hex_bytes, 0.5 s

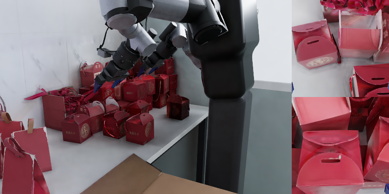R -9 248 1417, -62 67 42, 56 0 83, 103. L -172 253 1100, -56 72 42, 59 0 81, 102. Camera 483, 0 25 97, 100 0 0

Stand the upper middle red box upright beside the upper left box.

80D7E08487F87837F50008107EE7FB800800800013
